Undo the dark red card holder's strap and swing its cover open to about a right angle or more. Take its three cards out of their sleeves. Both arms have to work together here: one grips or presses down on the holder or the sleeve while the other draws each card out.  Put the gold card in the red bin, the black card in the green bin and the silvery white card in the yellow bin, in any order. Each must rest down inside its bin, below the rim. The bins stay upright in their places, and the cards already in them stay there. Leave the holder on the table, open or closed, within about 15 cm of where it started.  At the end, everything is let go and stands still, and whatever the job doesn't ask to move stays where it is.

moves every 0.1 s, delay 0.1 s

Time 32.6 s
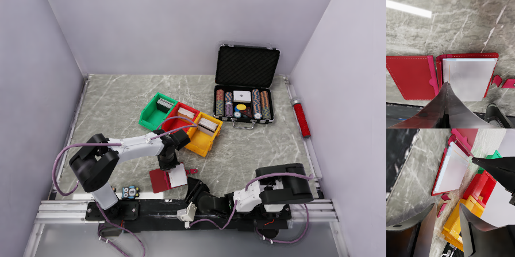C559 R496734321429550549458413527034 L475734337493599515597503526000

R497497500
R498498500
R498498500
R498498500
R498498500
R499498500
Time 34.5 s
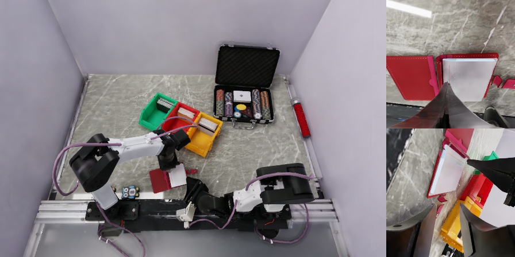C559 R495733320428549549459413527034 L475735337493599515597503526000

L501509500
L501507499
L499505498
L498505497
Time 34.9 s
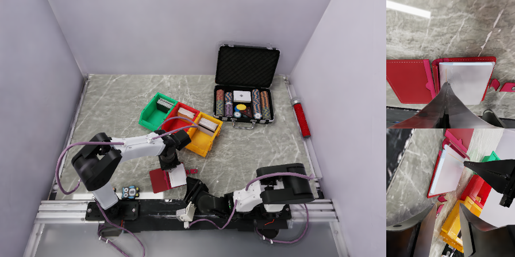C559 R495733320428549549459413527034 L476736337493599515596502526000

L498505497
L498505497
L497505497
L497505496
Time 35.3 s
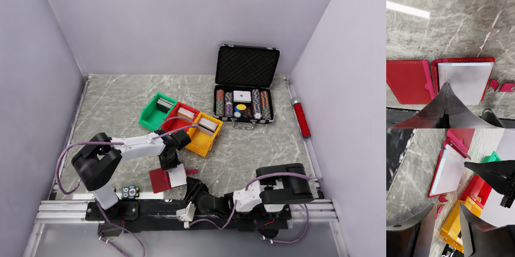C559 R496733320428549549459413527034 L477736338494599516596502526000

L498503497
hold
hold
L500502501
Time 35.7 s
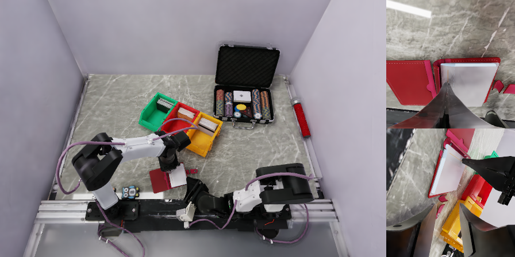C559 R496733320428549549459413527034 L476737337493599515597503526000

L500505500
L500507500
L499509500
L499506500
L500505500
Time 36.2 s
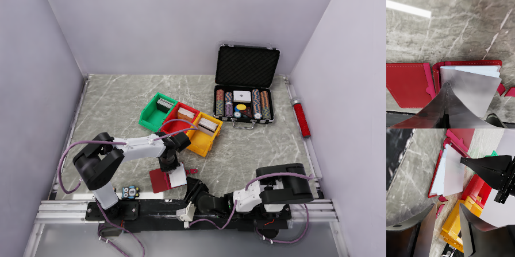C559 R496733321428549549459413527034 L476738337493599515597503526000

L500504500
L499504500
L499504500
L499504500
L499504500
L500504500
R497499500 L500504500
R494498499 L499504500
R492498501 L499504500
R491499502 L499504500
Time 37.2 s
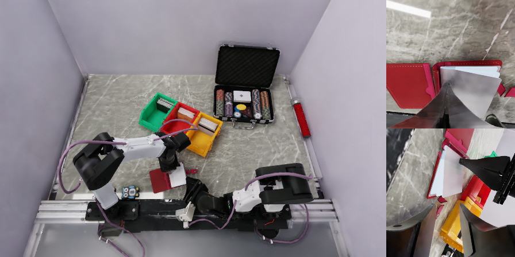C559 R495733320428549549459413527034 L476739337493599515597503526000

R492501505 L499504500
R492501506 L499504500
R491500506 L500504500
R489498504 L499504500
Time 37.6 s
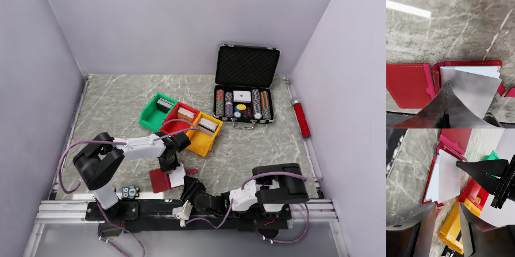C559 R493733322429549551460413528034 L476739337493599515597503526000

R491499501501497499500 L499496500
R492498498501496499500 L499488500
R492497496500496500500 L497480497501500498500
R492497496500496500500 L495472495501500497500
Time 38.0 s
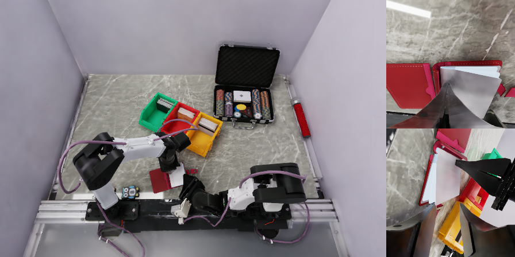C559 R492733324430549552460413528034 L476739337493599515597503526000

R492497496500496501500 L486469488504500489500
R494498497500496500500 L476469480505500483500
R496499497500496500500 L476478479504501484500
R497499498 L477485479503501482500
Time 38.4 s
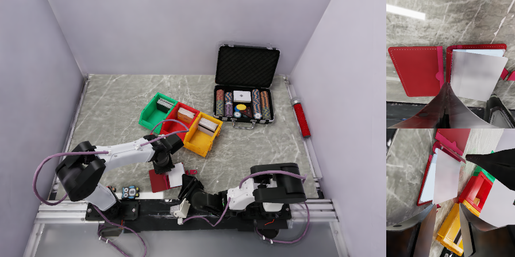C559 R491733323429549551459413528034 L470732332500598519596494527000

R498499499 L482491482504502481500
R499498500 L485497483502503485500
R499498501 L488497485503503485500
R500498501 L495498490503504486500
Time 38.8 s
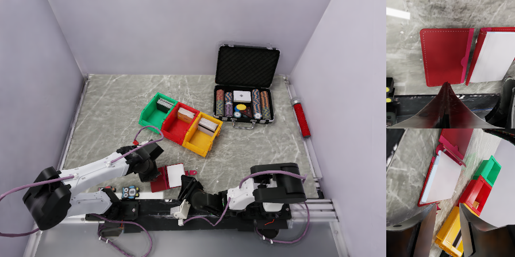C559 R490733323428550549458413527034 L462731326512597522594482528000

R501498501 L492503489502504487500
L496500492501504490500
L502500498502504492500
L507502500501504494500
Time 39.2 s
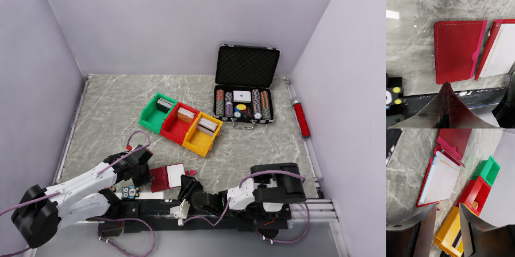C559 R490732323428549548459413527034 L458733323522595524592472528000

L506506501501503495500
L506503502501503496500
L507502503501503496500
L507502504501503496500
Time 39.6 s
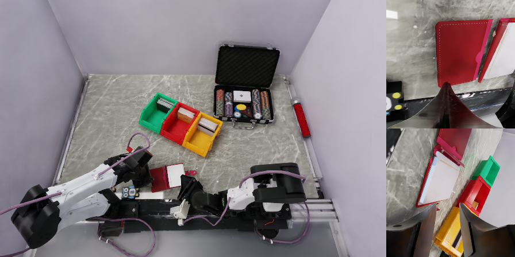C559 R490732323428549548459413527034 L458735322523594524592471527000

L507504503501503496500
L506505502501502496500
L506501502501502496500
L507498503502502495500
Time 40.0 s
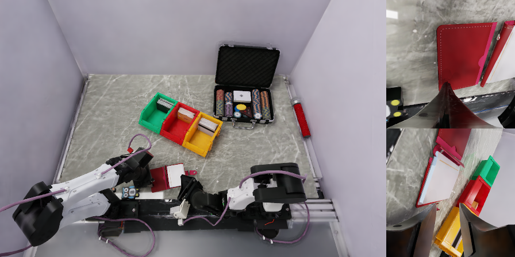C559 R490732323428549548459413527034 L458738322523595523592471527000

R502501501 L507496503501502496500
R502502500 L506496502501502496500
R501502500 L505496502501502496500
L505495502501502496500
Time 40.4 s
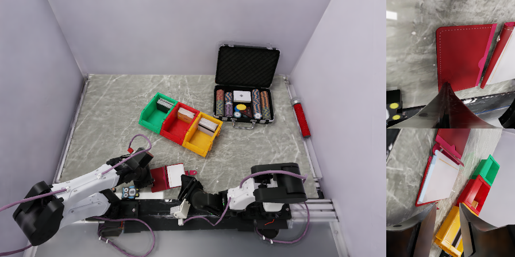C559 R490732323428549549459413527034 L458738322523594524592471526000

L505495502501502497500
L503496502501502497500
L502497501
L502498502
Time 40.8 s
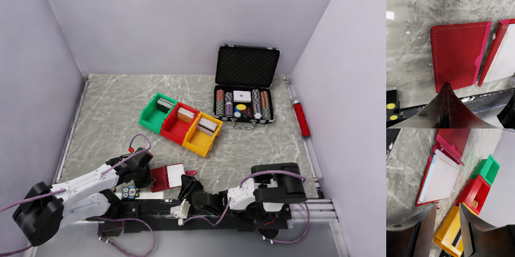C559 R490732323428549549459413527034 L459738323526594524591468525000

L501499501
hold
hold
hold
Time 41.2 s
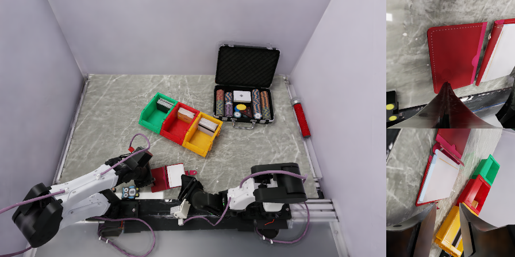C559 R490732323428549549459413527034 L459737323527593525591467524000

R503502496500502500500
R506503491500504499500
R509504488500506499500 L499491500
R511506485500507498500 L499482500499500502500
R510506490500506498500 L504476504497501509500
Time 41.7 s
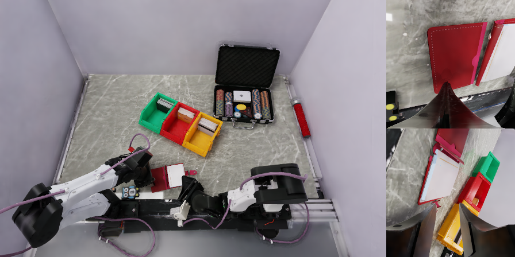C559 R491732321429548551462412528034 L459737323527593524591467524000

R508505496500505498500 L510471509496503516500
R506504500500503498500 L514476512495504522500
R504504500501502497500 L512486510493503527500
R503504499501501497500 L511492514494501526500
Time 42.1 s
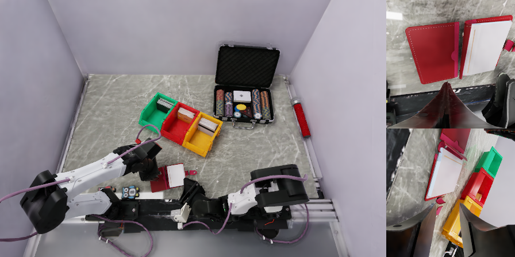C559 R492732319430547554464412530034 L464729326521595522595475520000

R503504499501500496500 L514491519497500523500
R502503498500500497500 L509492515499499516500
R500502498 L508496514500498511500
L506498511501498507500
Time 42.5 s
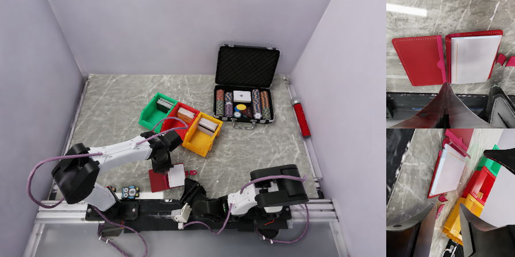C559 R494733320432549555461413530034 L472728332501599515598497518000

R497498499 L509499514501498505500
R496497500 L509499512502498504500
R496497500 L506502509502498503500
R497497500 L504504507503499502500
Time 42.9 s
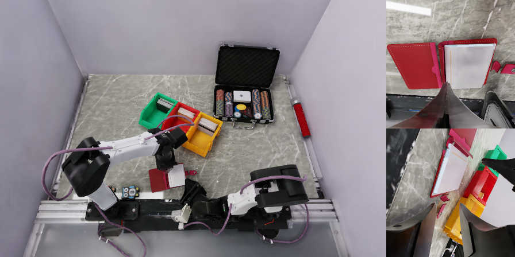C559 R494734319433550555460413530034 L474729335497599513598501518000

R498498500 L504505507503499502500
L504504506503499502500
L502505504503499502500
L501506504502499502500
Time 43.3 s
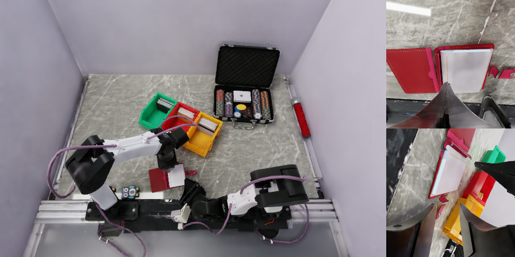C559 R494733319432549555461413530034 L475731336497599513598501518000

L500507503502498502500
L498510501502499503500
L497509499501499504500
L495507498501499504500
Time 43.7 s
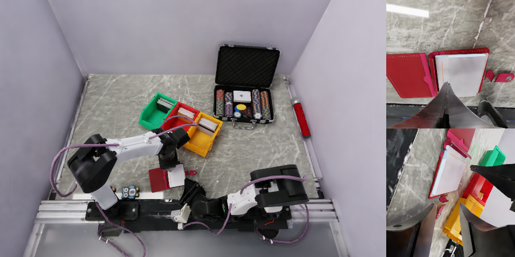C559 R493733319432549555461413530034 L477733337498599514598499518000

L495504498501499504500
L494503498501499504500
L494503498501499504500
L494503498501498504500
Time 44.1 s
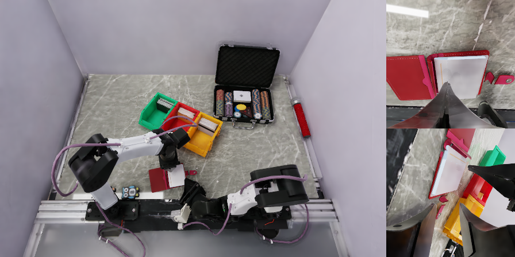C559 R493733319432549555461413530034 L477734337498599515598499518000

L494503498501499504500
L496502497500499503500
L497501497
L497501498
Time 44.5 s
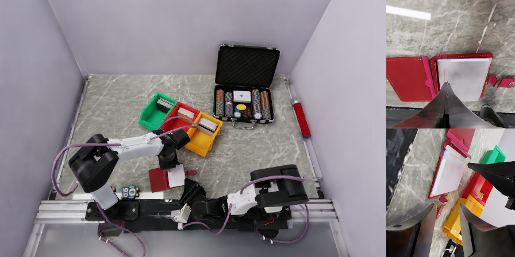C559 R493733319432549555461413530034 L476734337496599516598501519000

L498500498
hold
hold
hold
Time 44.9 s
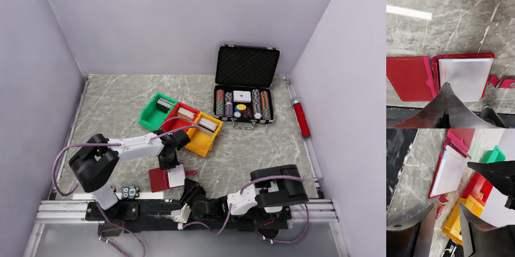C559 R493733319432549555461413530034 L476734337495599516598502519000

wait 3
L500502500
L500505500
L500508500
L499510500
L501507502
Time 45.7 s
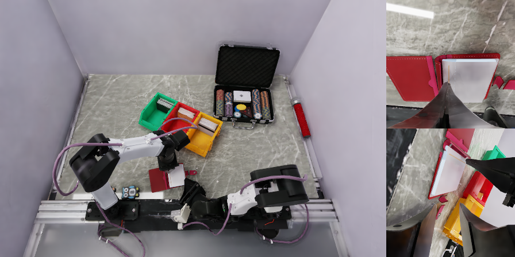C559 R493733319432549555461413530034 L475736336493599515598504519000

L503504503
L504501504
L503501503
L502501503
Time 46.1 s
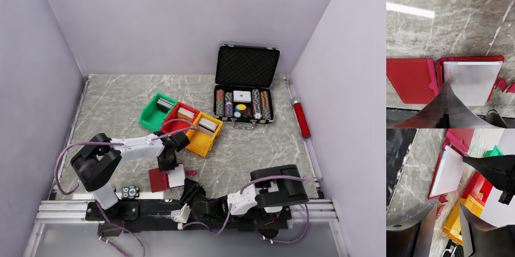C559 R493733319432549555461413530034 L474737336493599514598504519000

L502501503
L502500502
L502500502
L501499501
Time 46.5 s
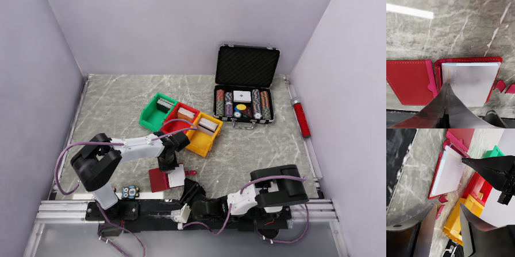C559 R493733319432549555461413530034 L475737336494599515598503519000

L501499500
L500502500
L500505499
L500507500
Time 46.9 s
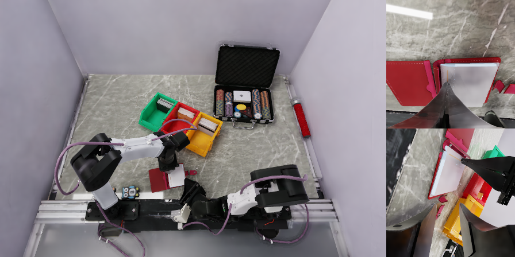C559 R493733319432549555461413530034 L475737337495599516598502519000

L500508499
L501507500
L500505500
L500505500
